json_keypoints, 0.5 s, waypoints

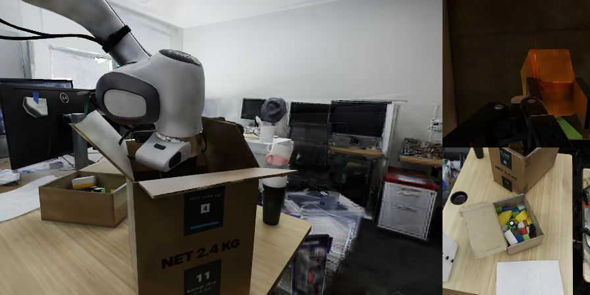R 483 -232 120, 19 21 -96, 84 -55 5, 30. Camera 136 -593 382, 80 57 -20, 59 -81 5
{"arm": {"points": [459.8, -257.9, 235.3, 462.3, -218.8, 119.2, 503.7, -245.8, 121.5]}}

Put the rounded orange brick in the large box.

{"arm": {"points": [477.0, -271.7, 201.8, 503.4, -240.9, 88.3, 519.0, -254.0, 90.2]}}
